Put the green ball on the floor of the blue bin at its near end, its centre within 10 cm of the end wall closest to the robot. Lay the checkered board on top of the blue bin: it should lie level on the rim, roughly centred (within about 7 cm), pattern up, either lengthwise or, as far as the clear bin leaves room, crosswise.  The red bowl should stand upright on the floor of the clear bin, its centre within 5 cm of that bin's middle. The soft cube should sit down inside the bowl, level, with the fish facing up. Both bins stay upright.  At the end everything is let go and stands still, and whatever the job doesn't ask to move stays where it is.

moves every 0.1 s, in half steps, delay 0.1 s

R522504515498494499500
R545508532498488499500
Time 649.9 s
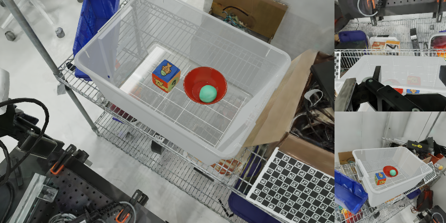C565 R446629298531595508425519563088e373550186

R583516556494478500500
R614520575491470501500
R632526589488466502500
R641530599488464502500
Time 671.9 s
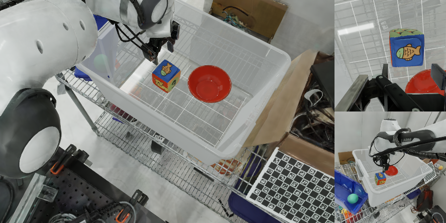C565 R502684386505600494570500572068e441584290

R504512506
R500508504
R498504504
hold
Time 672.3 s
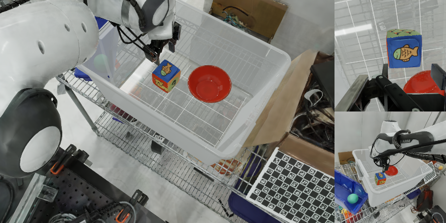C565 R502686386506600495569500572068e441585290

hold
hold
hold
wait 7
R503530499500496500520
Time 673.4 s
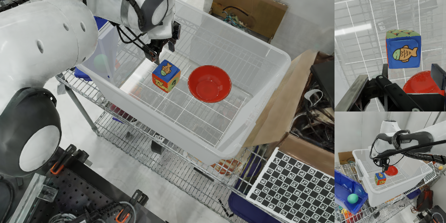C565 R502685387506600495569499572068e441585290

R505560498500492500520
R508570497500490500518
R512588498500494500508
R513590499
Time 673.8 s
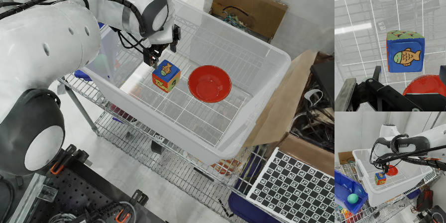C565 R502694386506600495567500574088e441589291

R512572503
R511564505
R510552506
R510546506
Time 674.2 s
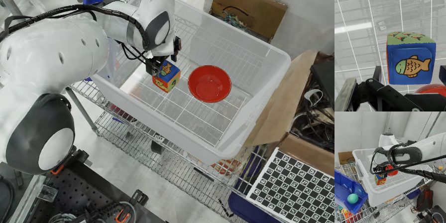C565 R503704385506600494567501574088e443594293

R508538506
R508534506
R507528505
R507526505
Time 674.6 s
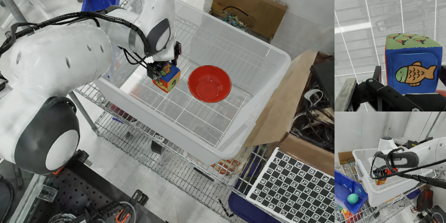C565 R504709385506600494567500574088e443598293

R505524504
R505524504
R505524504
R505518504
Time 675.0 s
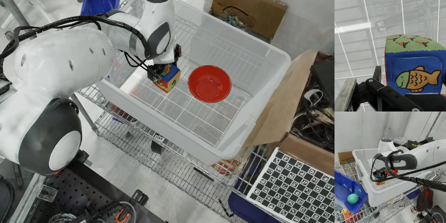C565 R504712385506600494567500574088e443599293

R505514504
R505508504
R505504504
R505504504
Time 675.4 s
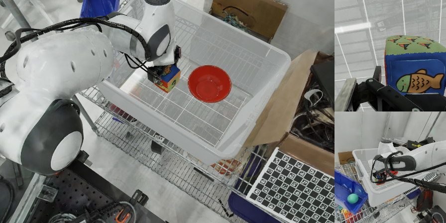C565 R504714385506600494567500574088e444601294

R505504504
R503504503
R501504503
hold
hold
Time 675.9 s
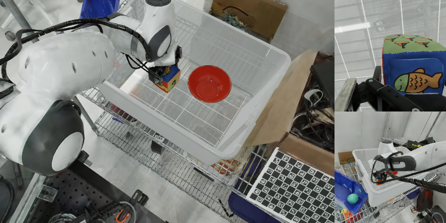C565 R505714385506600495566499575088e444601294

hold
hold
hold
hold
hold
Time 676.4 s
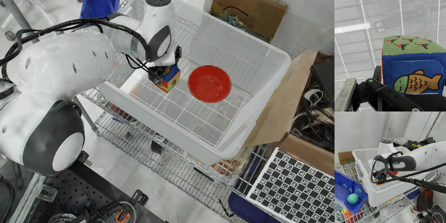C565 R504714385506600495566499575088e444601294

hold
R501498498500500500460
R500498500500500500460
R500498500500500500460
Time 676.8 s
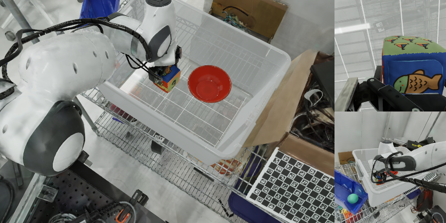C565 R504714385506600496566499575075e444601294

R500498500500498500460
R499476497498498499460
R499454497498500499460
R510416497500498500460
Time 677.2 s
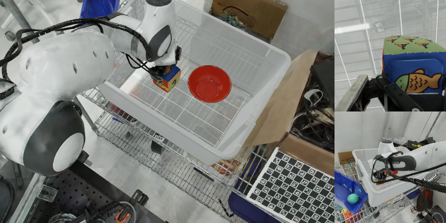C565 R505713386506600496566499575068e444600293

R518382492499498497490
R543374479499496497490
R564378466500494496490
R591412453500492494490
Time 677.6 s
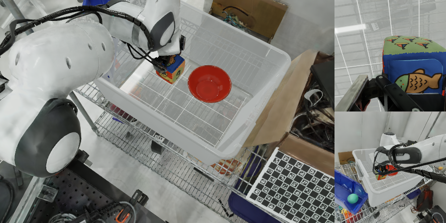C565 R511697388508600500564495576068e445595291

R607444444501492492490
R615476441501490492490
R621492448502490490490
R612498459505490489490
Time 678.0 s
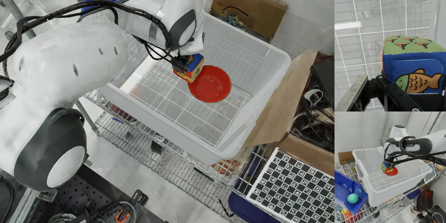C565 R528691380511599503561491579068e450592287

R603502471505490489490
R578506484504492491490
R559508494501494492490
R533506503500496494490
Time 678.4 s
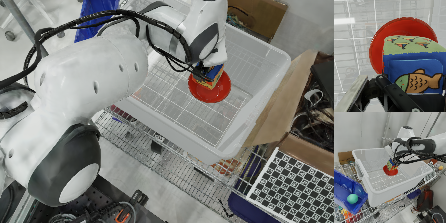C565 R541691374514599506558487581068e455594284

R518504509
R509500510
R505498509
R504498506
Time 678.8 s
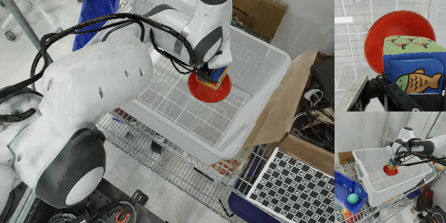C565 R543692375515599506557486581068e456597284

R503498503
hold
hold
hold
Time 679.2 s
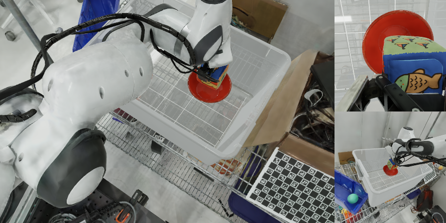C565 R544691376516599506556486581068e456597284

hold
hold
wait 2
R501528498
R501556498
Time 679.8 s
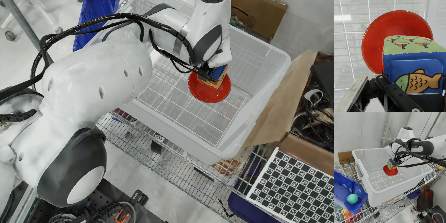C565 R544692376516599506556486582068e456599285

R500582500
R503596503
R506584507
R509568510503502497490
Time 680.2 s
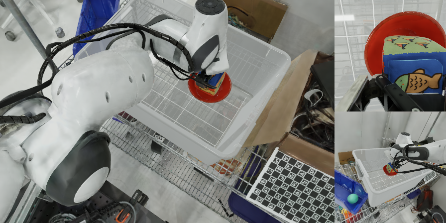C565 R542704374514599504556489582068e457604285

R510542513506502496490
R510522513506502496490
R487510505502504501490
R463504496496504505490
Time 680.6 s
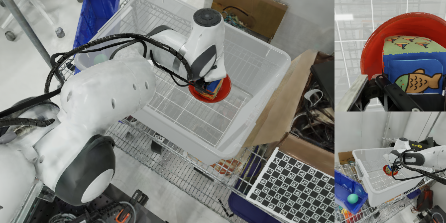C565 R543710375515599504555488582068e457609286

R442504489493504508490
R423504482489504511490
R414502471488504513490
R407500462486504514490
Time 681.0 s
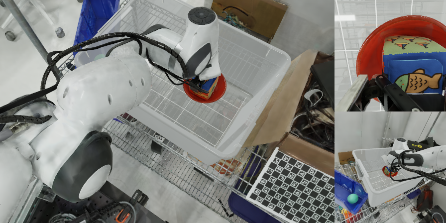C565 R536711376513599502555491583068e455607287

R409498458487504512490
R414496456489504511490
R422496457492504510490
R433496457493504506490
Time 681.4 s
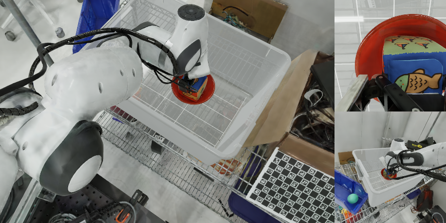C565 R526712374509600498556497583068e452601288

R442496461496504505490
R451496467
R456494471
R459494473
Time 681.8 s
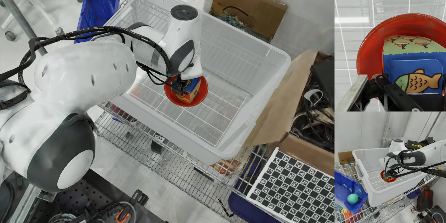C565 R521712372507600496556499583068e451596288

R460494475
R464496477
R470498479
R476500479
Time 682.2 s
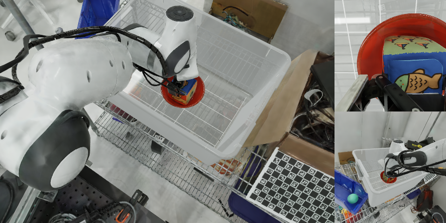C565 R518712371507600496556500583068e450593288

R482500482
R483500482
R483500482
R483500482
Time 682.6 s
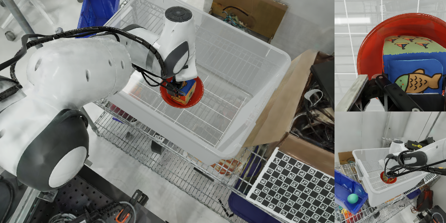C565 R518712371507600496556500583068e449592288

R483498484
R483500482
R483502482
R485506483
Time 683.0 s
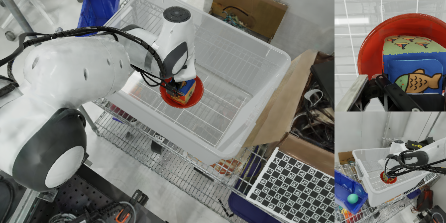C565 R517711370508600497557499582068e449590287

R490508487
R497508492
R499506497
R502504501
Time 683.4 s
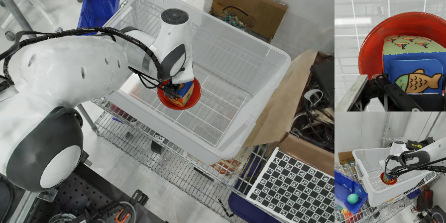C565 R515711368507600496557500582068e448589287

R503502503
R503502503
R503502503
R503502503
R503502503
R503502503
R503502503
R503502503
R502500501500500500520
R500500500500500500520
